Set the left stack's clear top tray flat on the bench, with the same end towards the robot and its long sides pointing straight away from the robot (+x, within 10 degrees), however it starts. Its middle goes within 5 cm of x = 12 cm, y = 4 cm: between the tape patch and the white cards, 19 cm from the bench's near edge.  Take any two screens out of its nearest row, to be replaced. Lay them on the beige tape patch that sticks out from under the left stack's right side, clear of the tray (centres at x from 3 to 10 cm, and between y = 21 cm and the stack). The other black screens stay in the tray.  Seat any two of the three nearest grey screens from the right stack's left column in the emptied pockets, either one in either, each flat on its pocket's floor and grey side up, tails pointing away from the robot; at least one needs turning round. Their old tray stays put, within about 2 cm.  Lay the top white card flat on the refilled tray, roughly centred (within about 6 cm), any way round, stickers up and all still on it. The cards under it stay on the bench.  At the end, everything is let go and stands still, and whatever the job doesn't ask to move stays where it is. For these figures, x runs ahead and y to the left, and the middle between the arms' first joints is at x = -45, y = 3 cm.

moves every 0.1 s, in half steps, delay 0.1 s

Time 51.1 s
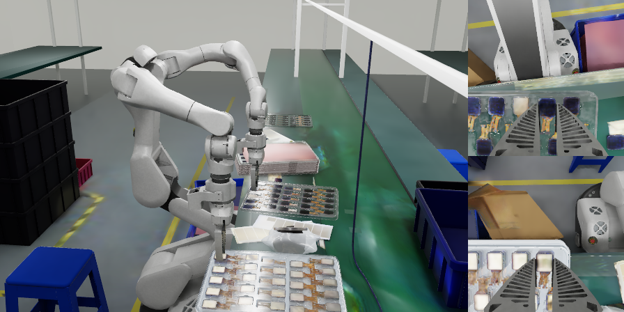C520 R489690550501600501511499599031e423578575 L519702705499600501522499597031e495561762

R519466528 L520466534500444500500
R538474550 L531482547500432500500e492498561
R545488568 L531492549500430500500e494506559
R544500576 L525498550500428500500
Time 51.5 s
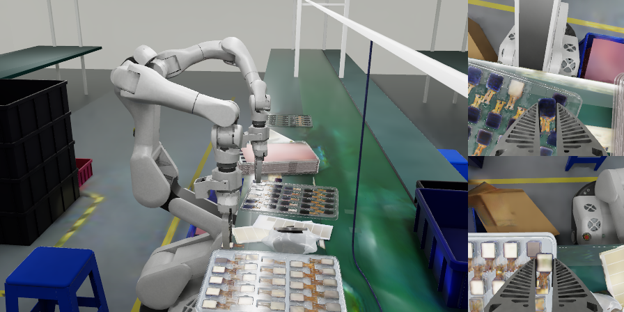C520 R496685561502600502512498599031e427575576 L524698712499600501479499598031e494559770

R548502573 L523498550500428500500
R546500575 L525498550500428500500
R543500580498498500500 L527498549500428500500
R537502584500500500500 L527498547500428500500
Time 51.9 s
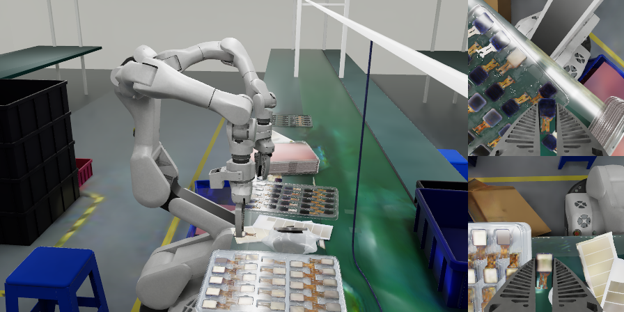C520 R506685577501600502512498599031e436571578 L529698722499600500434499575031e493560778

R533504587 L525498546500428500500
R525504586500500500500 L523500548500428500500
R522506588 L523500548500430500500e496528535
R516508589502500500500 L521518542500440500500e501538528
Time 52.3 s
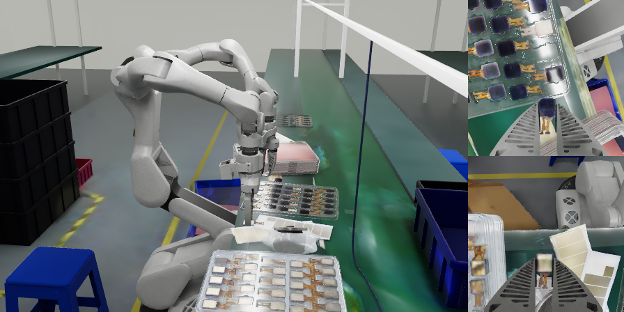C520 R512685596502600503513496599031e442568581 L535697730500600499406500534031e492563783

R512508591e523502512 L512542541498448502500
R508508594502500500500e523506510 L502546522498470504500
R502512594504502502500 L497544506500490502500
R502512594 L494530497
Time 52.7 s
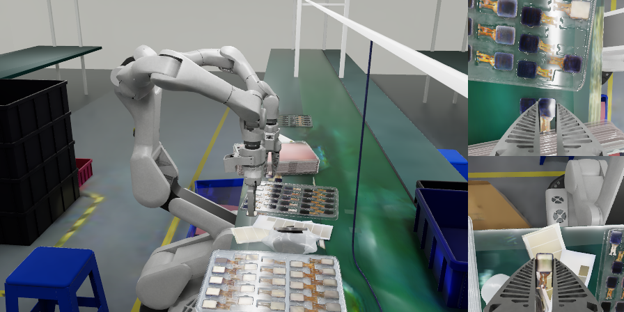C520 R514687616503600506515493599031e447567584 L538706735500600499401500511031e492570785

R504510594502500500500 L493514495
R504510594504500500500 L499504494
R504510594504502500500 L499500494
R502512594e537514522 L499498494498500502505
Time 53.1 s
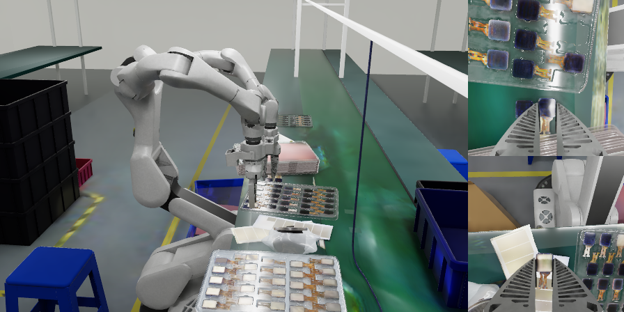C520 R517688635504599509516490598031e454566588 L537708735499600499401499511031e493572785

R500512595502502502500e539518524 L499498494498500500505
R496516593 L497498492
R500514593502500502500 L497498494
R500512595502500500500 L498494500
